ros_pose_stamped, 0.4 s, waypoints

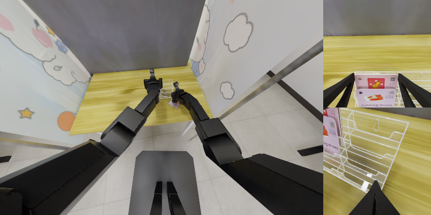R 669 -53 34, 71 43 -56, 52 -86 0, 0. L 722 92 117, 89 10 -45, 11 -99 -1, 78. Base. Camera 217 23 596, 50 1 -86, 1 -100 -1
right_pose: {position: {x: 0.6693, y: -0.0525, z: 0.0342}, orientation: {x: -0.852, y: -0.237, z: -0.450, w: 0.125}}
right_gripper: {position: 0.0000}
left_pose: {position: {x: 0.7220, y: 0.0924, z: 0.1168}, orientation: {x: -0.850, y: -0.044, z: -0.525, w: 0.030}}
left_gripper: {position: 0.0775}
base: {forward: 0.0000, left: 0.0000, turn_left: 0.000}

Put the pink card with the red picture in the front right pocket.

right_pose: {position: {x: 0.6729, y: -0.0543, z: 0.0347}, orientation: {x: -0.836, y: -0.231, z: -0.480, w: 0.134}}
left_pose: {position: {x: 0.7376, y: 0.0920, z: 0.1617}, orientation: {x: -0.843, y: -0.046, z: -0.536, w: 0.030}}
left_gripper: {position: 0.0749}
base: {forward: -0.0003, left: 0.0000, turn_left: 0.000}
